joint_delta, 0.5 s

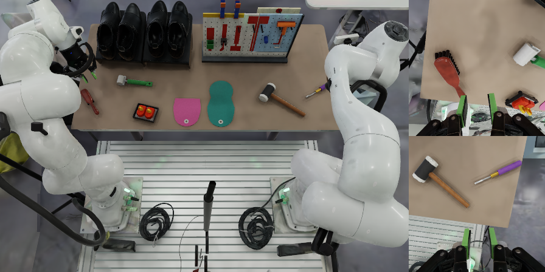R joints -23 -50 6 -150 10 110 -27, 332 -475 252, 17 3 -99, 17 -99 0, 25. L joints 11 3 5 -119 -9 102 -5, 452 496 113, -29 -25 -92, 46 -88 9, 30. Camera -262 12 1175, 39 0 -92, 0 -100 0

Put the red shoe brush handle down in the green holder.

R500500500500500500500499 L516555519537515462482499
